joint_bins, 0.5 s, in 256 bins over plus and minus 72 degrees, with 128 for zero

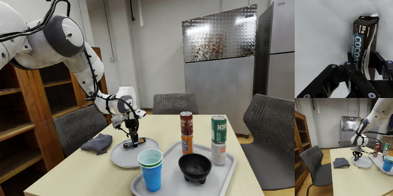R joints 10 53 -11 -91 14 143 44, 678 3 16, -1 0 -100, 80 60 0, 38. Camera -18 -347 464, 92 31 -23, 29 -95 -12

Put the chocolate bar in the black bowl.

128 128 128 128 128 128 128 126
